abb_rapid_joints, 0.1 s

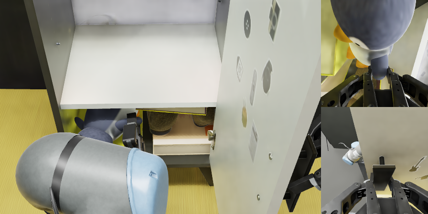R joints -64 -56 -105 -86 136 -61, 241 -138 524, -7 76 -64, 100 9 1, 32. L joints -106 -134 -121 88 112 -98, 582 113 252, 98 10 20, -21 18 96, 33. Camera -110 38 1013, 70 1 -72, 2 -100 0
T_ROB_R: MoveAbsJ [-63.9,-55.9,-105.2,-86.0,136.0,-60.5], vmax, fine, tool0;
T_ROB_R: g_MoveTo 32.2;
T_ROB_L: MoveAbsJ [-106.1,-134.3,-121.2,87.6,111.9,-98.1], vmax, fine, tool0;
T_ROB_L: g_MoveTo 32.9;

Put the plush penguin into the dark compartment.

T_ROB_R: g_MoveTo 0.0;
T_ROB_L: MoveAbsJ [-105.6,-136.1,-119.5,88.5,111.6,-96.9], vmax, fine, tool0;
T_ROB_L: g_MoveTo 0.0;
